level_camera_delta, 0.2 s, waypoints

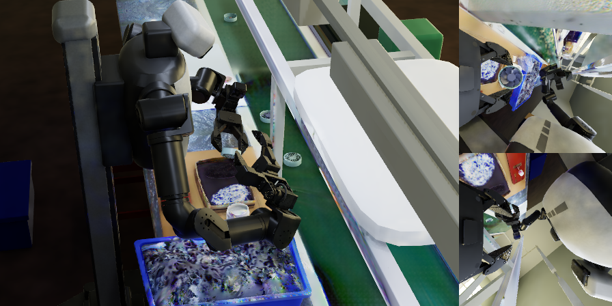R 46 1252 1926, -39 -17 90, 57 -82 10, 80. L 4 1368 2035, 7 24 -97, -93 -34 -15, 63. Camera 1543, 0 56 83, 100 0 0

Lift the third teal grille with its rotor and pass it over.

R500500500500500500501 L514469485472494507489
